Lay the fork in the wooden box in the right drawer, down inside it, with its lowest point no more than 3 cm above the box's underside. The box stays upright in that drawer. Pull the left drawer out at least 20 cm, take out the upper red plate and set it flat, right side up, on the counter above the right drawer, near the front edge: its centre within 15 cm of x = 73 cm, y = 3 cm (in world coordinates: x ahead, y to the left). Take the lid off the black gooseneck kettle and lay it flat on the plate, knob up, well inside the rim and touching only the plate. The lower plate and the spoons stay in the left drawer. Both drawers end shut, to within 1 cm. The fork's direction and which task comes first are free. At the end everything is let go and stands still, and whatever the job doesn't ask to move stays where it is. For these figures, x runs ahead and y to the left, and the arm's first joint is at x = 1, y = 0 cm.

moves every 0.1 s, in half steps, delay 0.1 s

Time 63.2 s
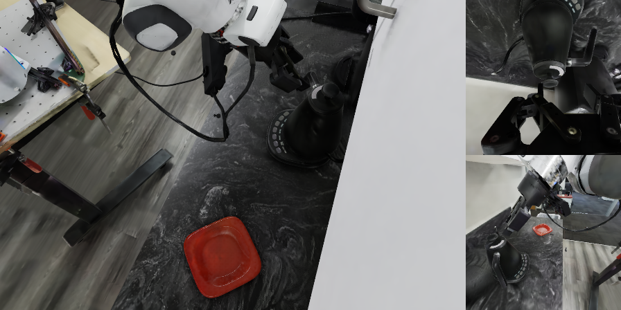C564 R535614351568573506492498600065e390523354

R530494473498502490500
R526494475498502490500
R523498478499502492500
R516502485
R509502492
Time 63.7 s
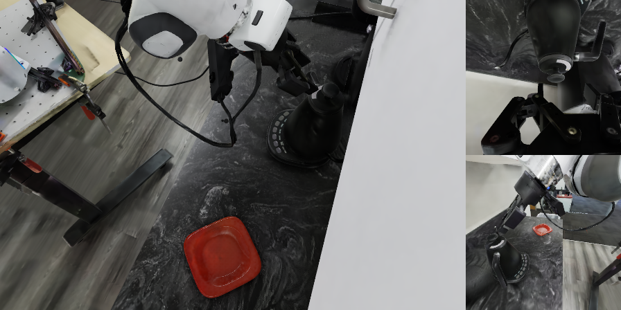C564 R539613348571570505492500600065e391525352

hold
R500496502
R496496503
R496498503
R494498501
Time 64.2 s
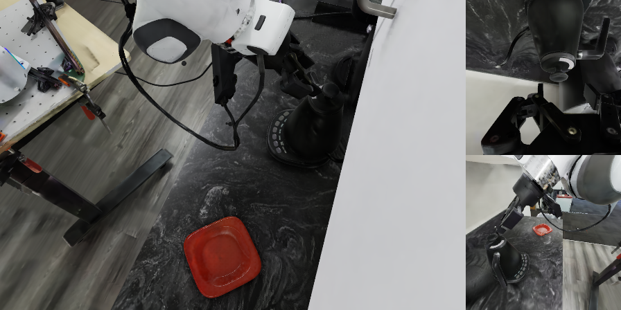C564 R540613348572569506493500600065e392526351

R494498499
R494498499
R494498499
R494498499
R494498499
R494500501
R494500501
R494502501
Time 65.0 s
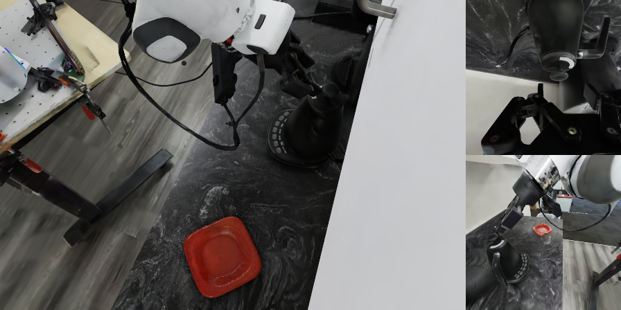C564 R540613348572569505493500600065e392526352

R494504503
R494504503
R496502501
hold
hold
hold
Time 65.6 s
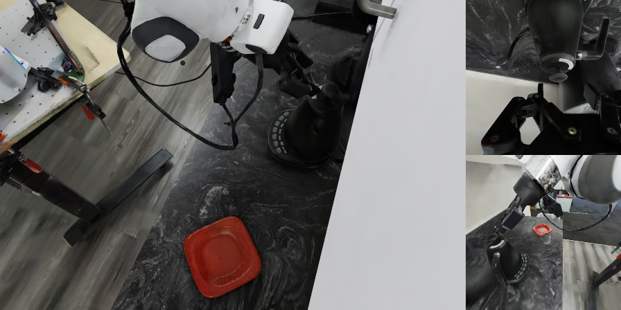C564 R539613348572569505493500600065e392526352

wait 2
R516518501
R533534503
R550548506
R566554508
R570550505
R567546501
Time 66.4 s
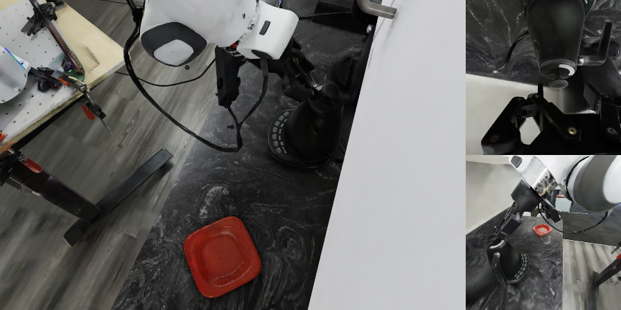C564 R542618349571571504493501600065e396529353

R562542498
R558540497
R548530496502498498491
R538522498502498498491
R530516497502498498493
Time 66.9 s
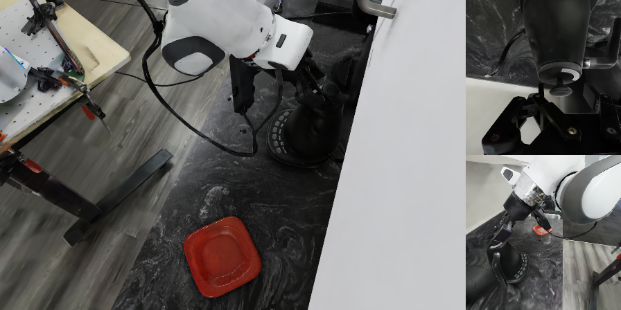C564 R548623349571570505493500600059e401536353

R526512498
R522512498
R522512500
R518510501
R514506502
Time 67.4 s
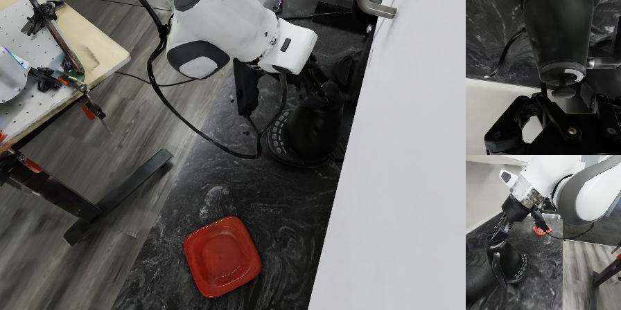C564 R550625349571570505493500600056e402538353

R510504500
R504500499
R500498500498500500460
R496498501498500500460
R494498501498500502460
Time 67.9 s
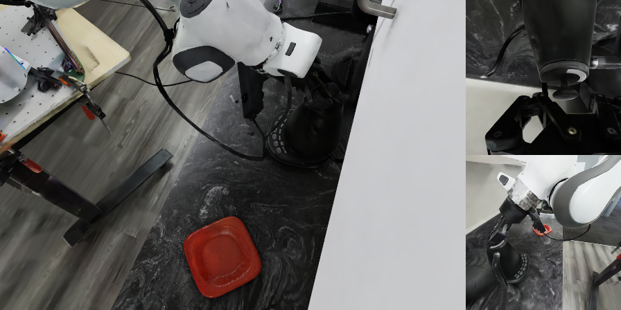C564 R552625349572569506493499600048e404540352

R494500499498500502460
R494500499498500502465
R494500499498500502465
R494486499498500502465
R494472499
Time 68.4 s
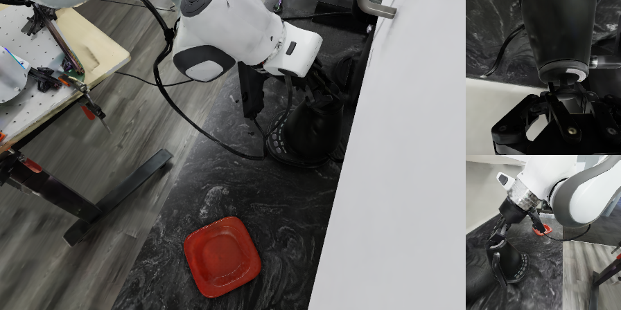C564 R552625349572569506492499600035e404540353

R494454499
R496434499
R482426477
R466422455
R438430417501502494490
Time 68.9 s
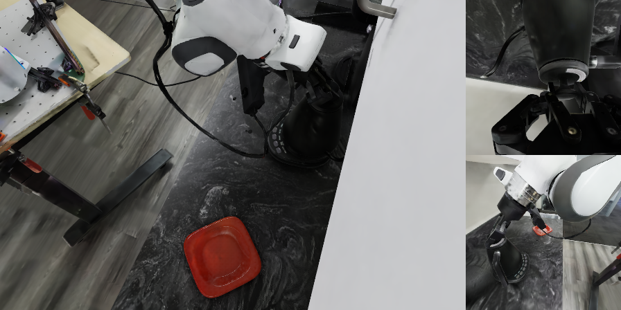C564 R551623348570572506492500600035e401538352

R411442389501502494490
R392454374501502494490
R386460371
R379484380
R379506390
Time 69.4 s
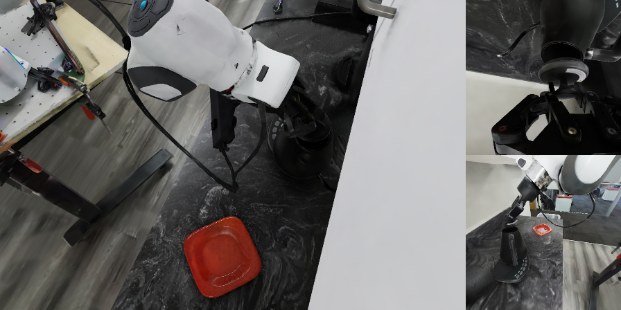C564 R537616325571570505493500600035e388533340

R384526395
R392538398
R403556402
R412570407503498495490
R423588413503498493490
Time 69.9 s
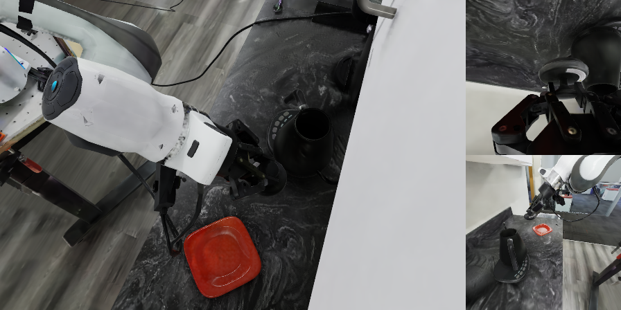C564 R516624301570572504494501600035e372534326

R432598420505498491490
R443606426505498491490
R452612427504500489490
R462612427502500489490
R468612426500502488490
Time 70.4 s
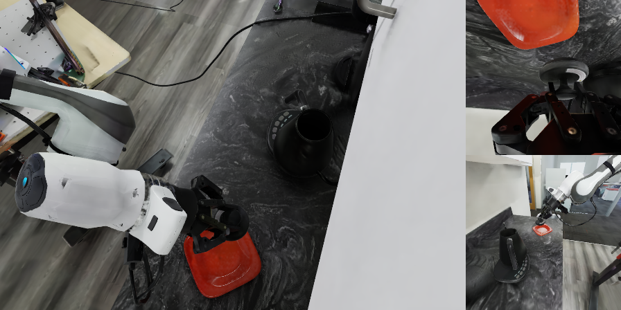C564 R500646286568573506492499600035e363548315

R480594436500504488490
R489576447500504488490
R504538461498504488490
R512510472498504490490
R515490479498504490490
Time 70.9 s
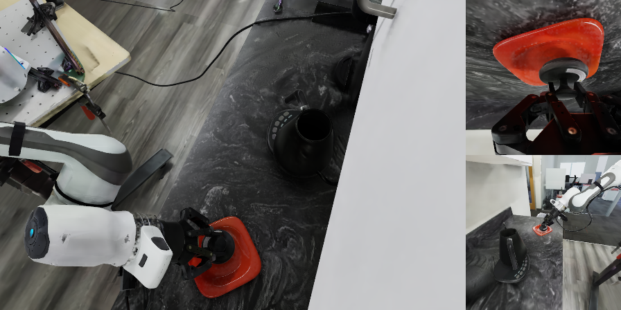C564 R493665279569572508491498600035e359563309

R516480483499504492490
R514478486499504492490
R514480488499504492490
R511486490499504494490
R507492493499504494490
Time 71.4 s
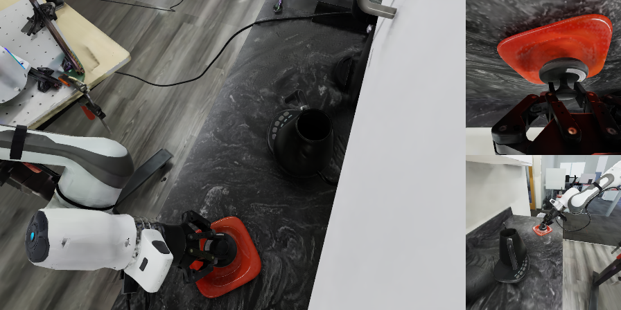C564 R495664277570571507491499600035e359565309

R503498495
hold
hold
hold
hold
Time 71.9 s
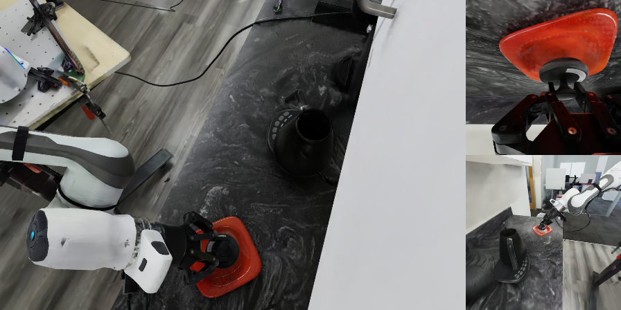C564 R496664276572569505493500600035e359566309

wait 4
R495514497
R495530493
R495538493
R497544492
R499536494
R501524494
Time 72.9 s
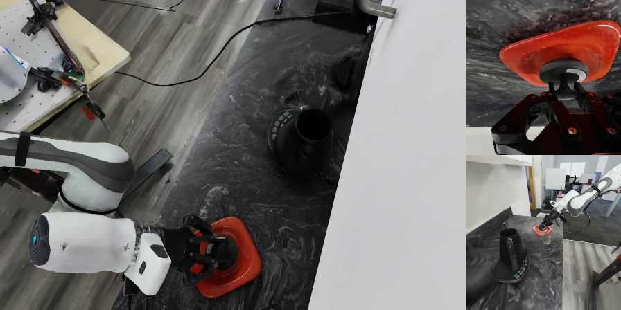C564 R495667276572569506493499600035e358569308

R501514494
R501508496
R501506496
R502506498
R502506498
R502506500
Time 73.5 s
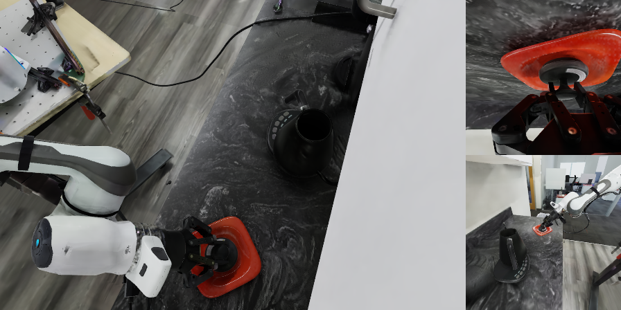C564 R495669275572569506493499600035e358571308

hold
R500502500500500502519
R498500498500500502519
R496500499500500502519
R496500501500500502512
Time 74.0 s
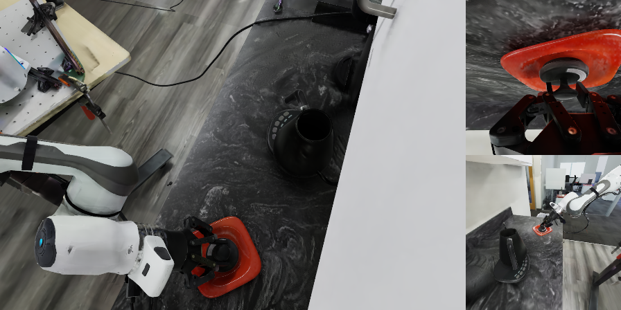C564 R495669275572569505493500600046e359571308

R480484501
R464466500
R443442499
R426422504
R416400510
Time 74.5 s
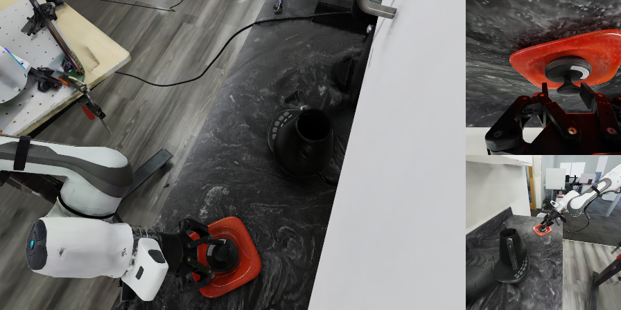C564 R493666273572569504493501600053e357568308

R414388518
R423398525505498503500
R434412529505496505500
R451444532505496505500
R467468532505498505500
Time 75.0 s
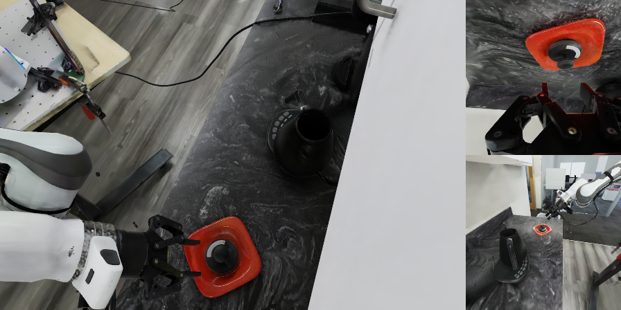C564 R482649270573568503494502600053e345556309

R478486530507498503500
R486492527507498503500
R487490520
R486490516
R488488512
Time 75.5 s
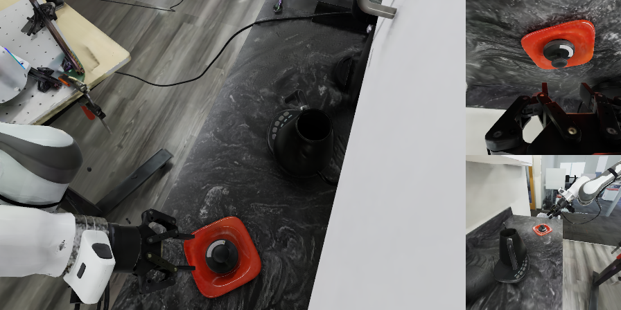C564 R480647273572569505493501600053e342553310

R489490510
R495494505
R498498502
hold
hold
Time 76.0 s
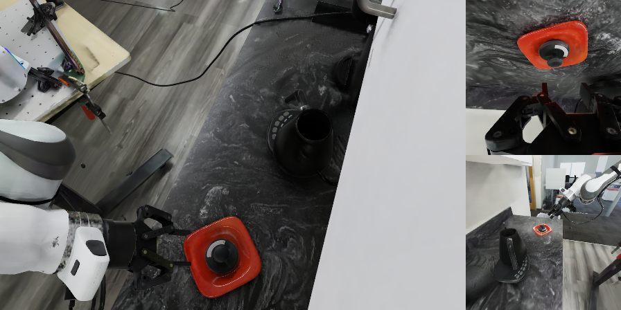C564 R479646274572570506492499600053e341551310

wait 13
R515486518500504500500
R526472536500508502500
R548446569503516506500
R558426596503522508500
R563416615502526512500
